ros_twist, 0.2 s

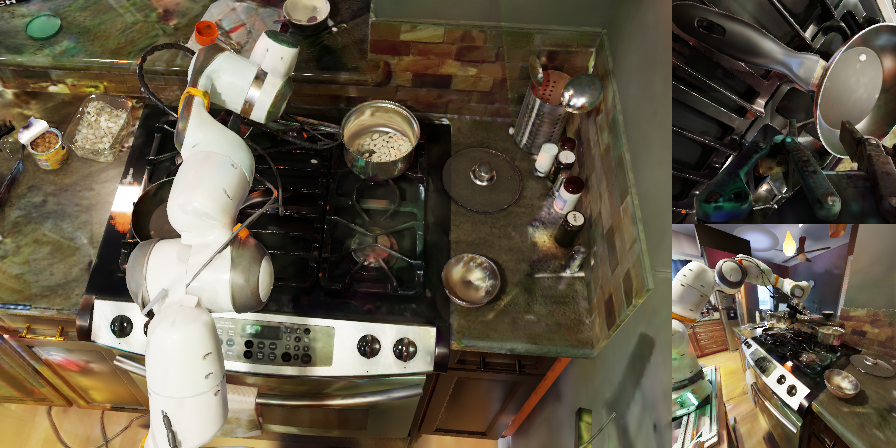R 660 111 363, -27 36 -89, -61 65 45, 45. Camera -189 -244 1551, 53 8 -85, 13 -99 -1

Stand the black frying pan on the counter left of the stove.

twist: {linear: {x: -0.007, y: 0.023, z: -0.008}, angular: {x: 0.05, y: 0.04, z: 0.02}}
gripper: {position: 0.045}
